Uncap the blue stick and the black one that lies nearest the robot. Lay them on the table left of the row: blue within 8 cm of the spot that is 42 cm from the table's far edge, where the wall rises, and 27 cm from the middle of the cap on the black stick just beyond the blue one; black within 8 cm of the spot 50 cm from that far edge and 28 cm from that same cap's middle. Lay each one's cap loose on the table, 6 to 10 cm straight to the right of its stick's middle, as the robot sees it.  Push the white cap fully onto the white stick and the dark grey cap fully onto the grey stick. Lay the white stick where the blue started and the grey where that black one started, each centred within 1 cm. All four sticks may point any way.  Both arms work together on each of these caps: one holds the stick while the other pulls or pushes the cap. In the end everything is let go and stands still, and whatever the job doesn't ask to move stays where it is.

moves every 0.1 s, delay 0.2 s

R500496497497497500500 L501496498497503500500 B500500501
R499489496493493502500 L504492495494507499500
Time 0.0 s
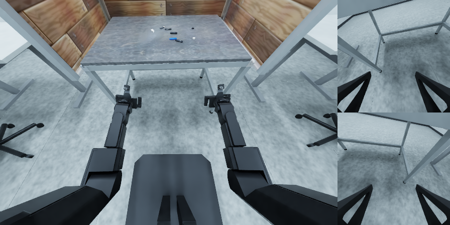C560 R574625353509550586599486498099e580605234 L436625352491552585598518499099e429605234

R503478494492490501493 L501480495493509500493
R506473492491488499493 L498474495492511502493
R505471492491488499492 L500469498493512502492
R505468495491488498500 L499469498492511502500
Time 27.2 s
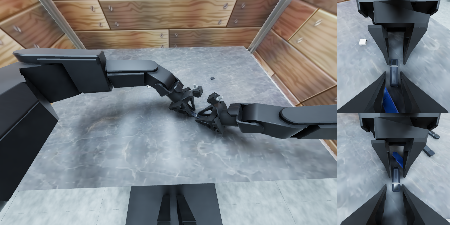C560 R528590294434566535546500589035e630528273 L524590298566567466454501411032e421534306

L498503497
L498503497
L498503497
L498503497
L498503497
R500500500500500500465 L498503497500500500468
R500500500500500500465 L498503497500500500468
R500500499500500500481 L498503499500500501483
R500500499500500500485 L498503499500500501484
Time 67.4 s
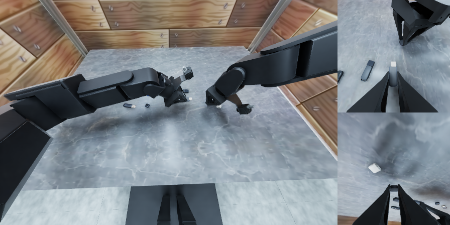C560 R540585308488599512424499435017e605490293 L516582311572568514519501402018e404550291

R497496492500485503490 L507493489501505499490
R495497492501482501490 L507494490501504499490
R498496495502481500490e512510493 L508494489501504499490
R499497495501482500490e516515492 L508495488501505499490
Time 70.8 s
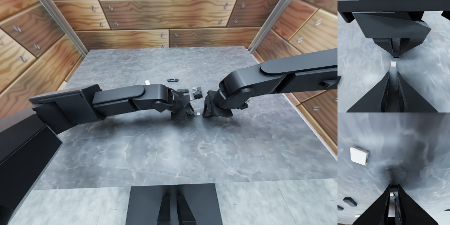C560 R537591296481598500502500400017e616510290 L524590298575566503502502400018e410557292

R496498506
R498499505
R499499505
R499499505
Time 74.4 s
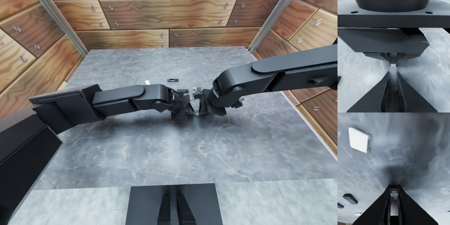C560 R532591298482598501501501400017e612511293 L524590298575566503502502400018e410557292

R492501501
R493501501
R491501500
R488501500500499503490 L500501500499500499490
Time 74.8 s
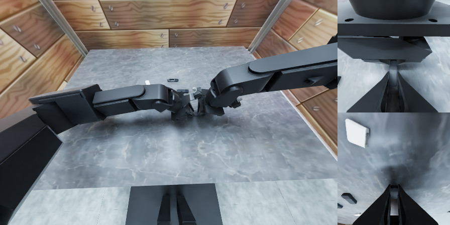C560 R531591298482598501501501400017e610511294 L524590298575566503502502400018e410557292

R500500500500500500490 L500500500500500500490
L500500500
hold
hold
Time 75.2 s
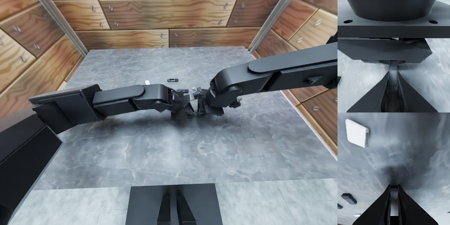C560 R531591298483599501500501400017e610511295 L524590298575566502502502400018e410557292

hold
R499500502500500502490 L501499499499500501490
R499500502500500502514 L501499499499500501514
R500500502500501501514 L501499500500501500514
R500500502500501501512 L501499500500501500511
R501501502 L501497499
R501501502 L500497498
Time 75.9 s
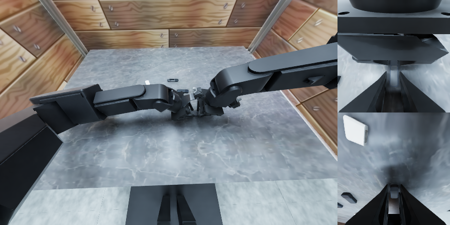C560 R530591298481598501500501400029e610511294 L524590299574567503502502400028e410557292

L500497498
L501497498
R501493500 L500488498
R500485500 L500478498
R500480503 L501473498
R501478504 L502470498502501497500
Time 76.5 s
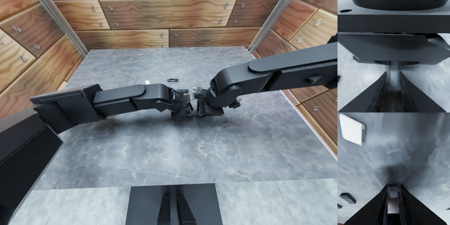C560 R530590297481598499500499400029e610510294 L523591298573568502503500400029e410557292

R503481506503504498500 L499472504502497499500
R505486506502508496500 L495475507502494501500
R506491504501511494505 L490479510502490503506
R507493505501514492505 L486483512502487506506
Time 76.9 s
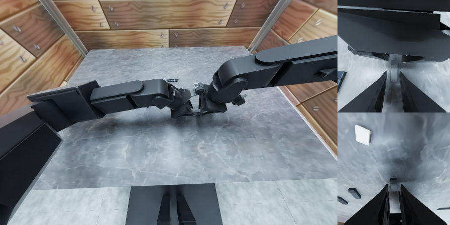C560 R531585298484599499495498400029e611508294 L522587299571571504507498400029e410555293

R505494503501513492505 L485484512501486506505
R504494503500513492500 L485483514502486505500e498497500
R505495503499513492500 L485484514501487505500
R505495505499513492500 L486485512499486505500
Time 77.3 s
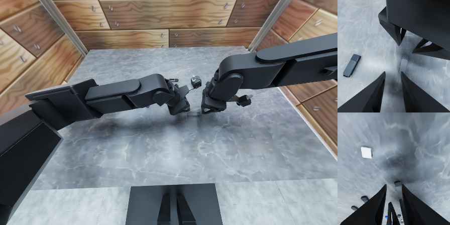C560 R534584300495600500471499404035e609506295 L516586305559579516529498404034e410554294

R505495504498514492505e485483507 L487487513499486505506
R505495507498515493505e484480507 L490484513500487504506
R508495509499514492505 L489484514499487505506
R509497509497515492500 L489485514498487505500e505475514
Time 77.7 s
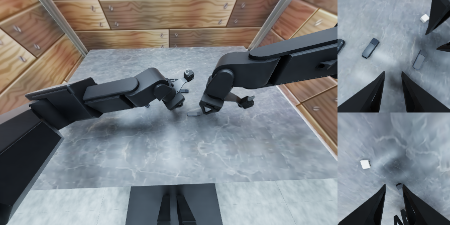C560 R537584299506600494450497413039e605505297 L508586311543587525552498414038e410553294

R508498507496515492500 L489486516498487504500e505470515
R506497509497516493500e487486505 L487488516498487506500
R507497508496515494505e488484504 L487492516496486506505
R510495512497515492505 L489493515495486505505
